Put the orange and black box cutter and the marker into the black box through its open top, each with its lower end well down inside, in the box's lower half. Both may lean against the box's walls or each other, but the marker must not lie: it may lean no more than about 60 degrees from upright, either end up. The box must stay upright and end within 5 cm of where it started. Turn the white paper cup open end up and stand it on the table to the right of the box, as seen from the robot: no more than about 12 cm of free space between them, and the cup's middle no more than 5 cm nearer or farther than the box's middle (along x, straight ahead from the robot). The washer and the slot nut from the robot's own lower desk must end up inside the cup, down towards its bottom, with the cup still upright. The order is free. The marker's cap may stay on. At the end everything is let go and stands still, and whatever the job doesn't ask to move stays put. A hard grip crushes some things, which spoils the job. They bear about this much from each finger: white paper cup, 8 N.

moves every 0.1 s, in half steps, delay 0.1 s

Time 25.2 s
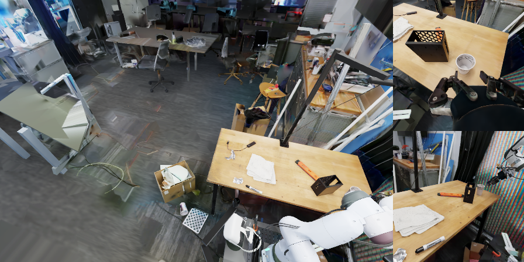C546 R778793379487572568598500519065e677697315

R478444490499494502473
R448424495502490501483
R421426501503484502493
R411438504503482502500
R423444505502484501500
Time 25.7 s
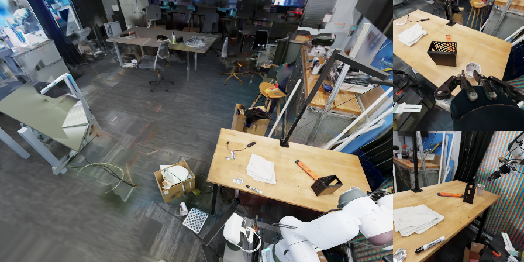C546 R766777378480571567596500529033e669690313

R457472500501492503500
R485492497
R499506497
hold
R498494499
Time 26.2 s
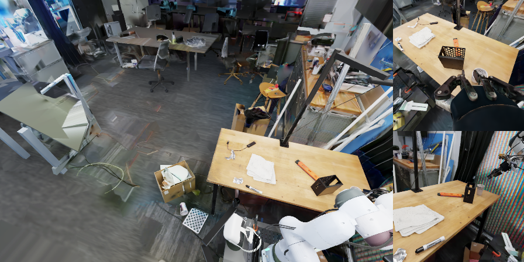C546 R759772379476570567594501533033e664687312

R497496498
R497498498
hold
R486502510500498500500e494496501
R452506540504490501500e482492505
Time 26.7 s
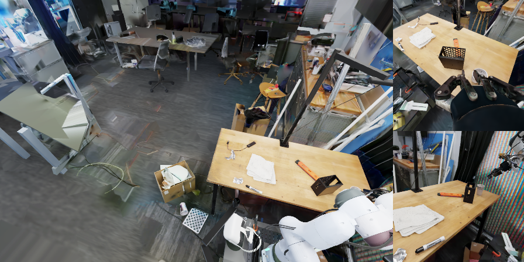C546 R759772379475570567594501534033e662687312

R400514580509480501500e469486511
R351524608512472503500e454480515
R310534615515466503500e440476515
R275542606515462503500e431476514
R249552584512460503500e421476511
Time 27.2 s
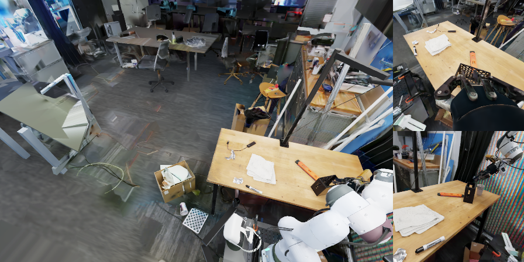C546 R722777402456562565582500557033e653683315

R234562556508460503500e415478506
R237570519505462503500e415482502
R256578482502466501500e416486497
R284580450500468500500e418492497
R321576433498472496500e425494494
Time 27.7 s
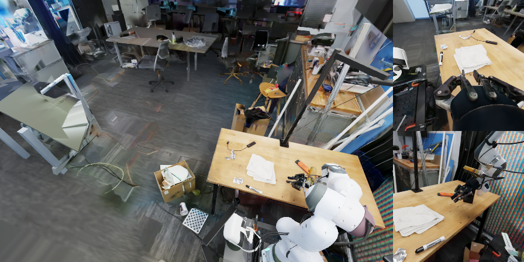C546 R654795409432557546556499583033e633678316

R361566431498478496500e439498491
R405550440498486496500e453500491
R448530463498492499500e474500495
R486512488e491500499
hold
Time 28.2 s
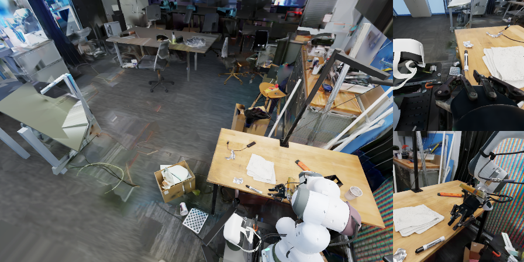C546 R626808394427560533542501591033e620678315

R503500502
hold
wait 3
R483514508500506500500
R467530514500510500500
R460540514499508497500
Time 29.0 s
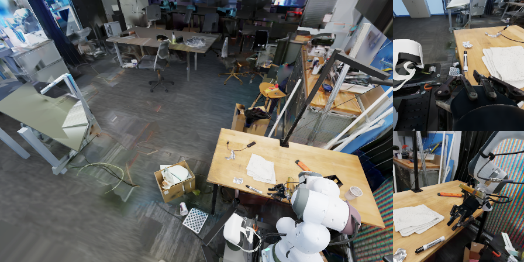C546 R625809396428559536544501590033e620678316

R470532514
R478520515501504498500
R487514508
R487512506
R490512505
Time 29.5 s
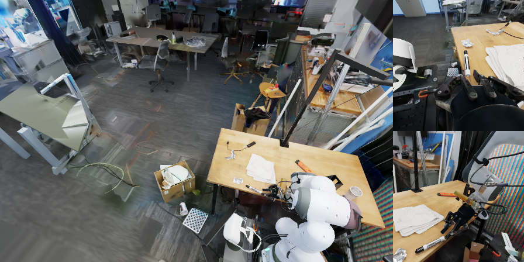C546 R618815398430560538548500588033e623678318

R488514507
R490512508
R491508506
R491508506
R492508505
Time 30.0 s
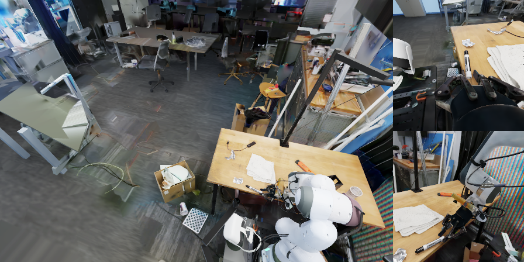C546 R615818400430560538548500588033e626679320

R495506504
R499504502500500500467
R500502500500500500467
R500502500500500500471
R500502500500500500481
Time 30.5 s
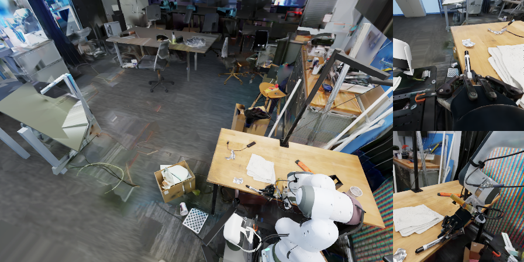C546 R614818400429560538548500588019e626679321

R500502500500500500483
R500502500500500500483
R501502498498500499483
hold
R501474498
R501448498
R501438498500498500490
R501456496501498498490
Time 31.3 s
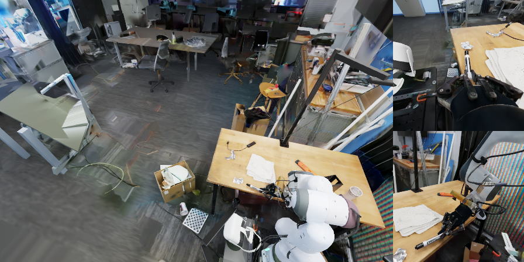C546 R615813401430561538548500588018e620678317

R534452499509492497490
R564432501515484491490
R588416505520480487490
R588424505520478484490
R590430501521480483490
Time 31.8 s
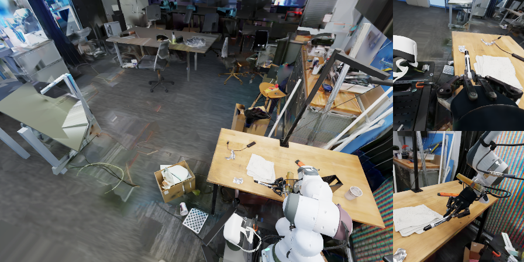C546 R629797402432562538537484592018e611678311

R592426503521478483490
R588426500519478482490
R589428503518478483490
R589428503519478482490
R590428504518478480490
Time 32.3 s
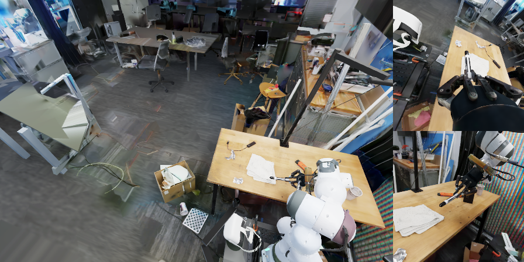C546 R653779404437567539514461591018e614678311

R590428501516478479490
R587428502516478479490
R590430501516478479490
R589428503514478478490
R589428503513478477490
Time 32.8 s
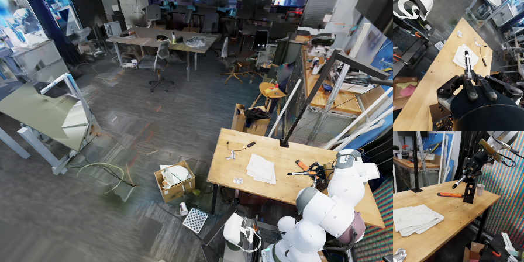C546 R678761406444573539487446583018e623677312

R589428503513478477490
R585432501510480480490
R578436501509482479490
R569456500508480477490
R562472500508480474490
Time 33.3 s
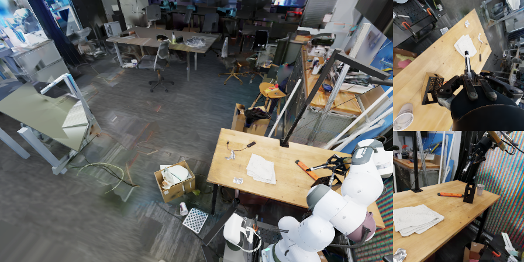C546 R701744408454580539460442571018e634678314

R559492501508478474490
R558502502507478471490
R554510502505478470490
R549512501506478468490
R548516500505476470490
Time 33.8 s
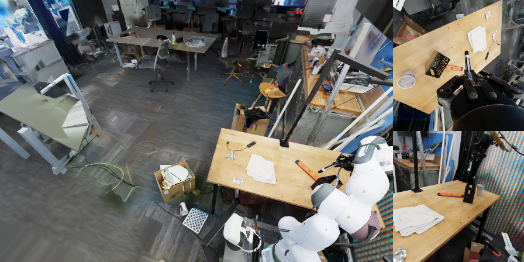C546 R717744409469587538433452556018e639679315

R549522498503478471490
R547524502501478469490
R544524502502476468490
R523514498502486482490
R521514497500490486490
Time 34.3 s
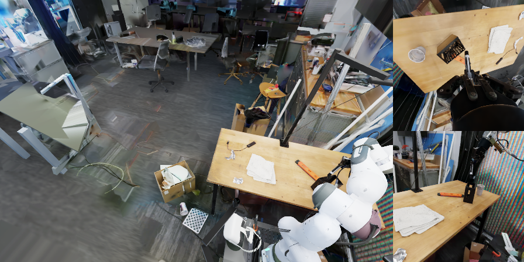C546 R730749410486592537412472539018e641679316

R525512498499486483490
R529516500498486482490
R513510499499492490490
R511504498498494492490
R509504497499492490490
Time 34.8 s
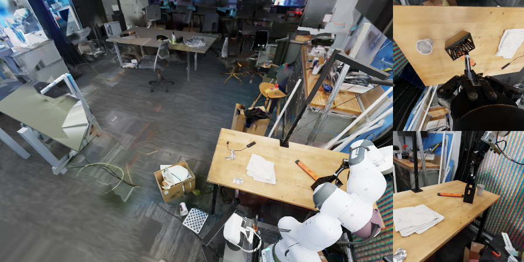C546 R736753410494593536406483529018e642680317

R511508498499494490490
R511508498498494492490
R509506497498494492490
R511504498498494492490
R508504498499494494490
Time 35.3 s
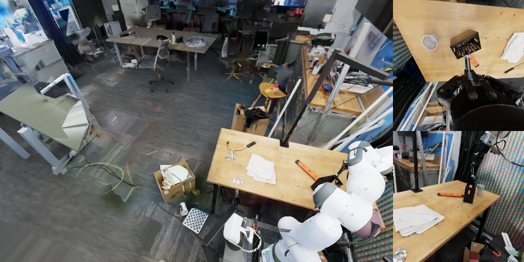C546 R739755410500593536403491523018e642680317

R504502498
hold
R499496497
R498496496
R498498496
R498498496
hold
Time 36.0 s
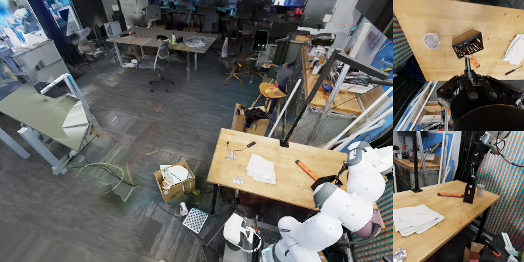C546 R740755410501594535403493521018e643680317

hold
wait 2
R498524499
R498548496
R499568497
R502566501
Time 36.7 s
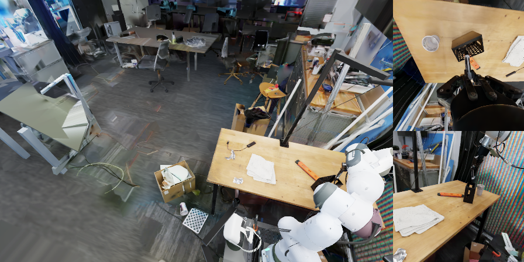C546 R739761409500594534403493522018e643680317

R501562503
R501562503
R501564503
R502562501
R502536501
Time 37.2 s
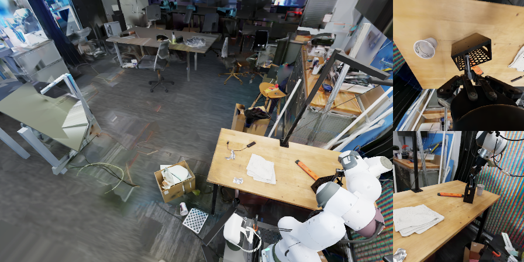C546 R739778409501594534403493522018e647681319

R502532501
R499532502
R500542500
R503526502
R501516503
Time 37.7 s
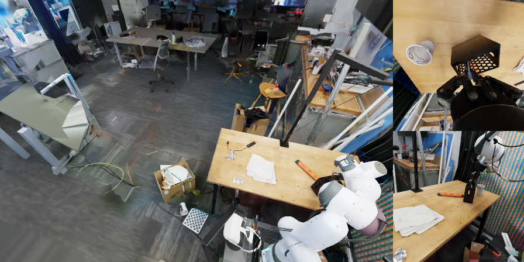C546 R739787409501594535403493522018e650683320

R501516503
R501522503
R502520501
R500516500
R499514502
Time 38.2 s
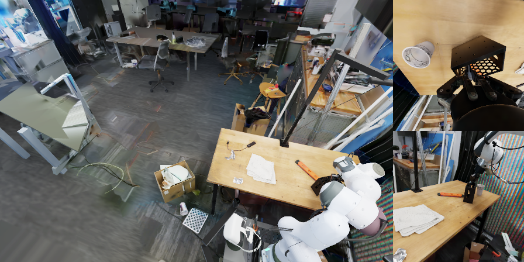C546 R739791409501594535403493522018e652683320

R501516503
R501512503
R502508501
hold
hold
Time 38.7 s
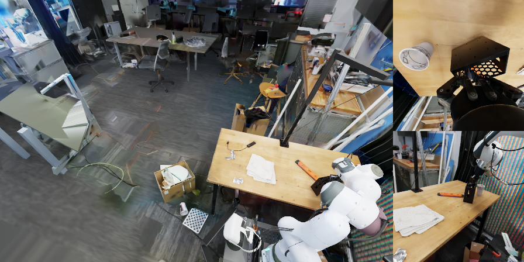C546 R739793409501594535403493522018e653684321

hold
R501502503501500498514
R500500500501500498509
R500500500500500500509
hold
R498468489
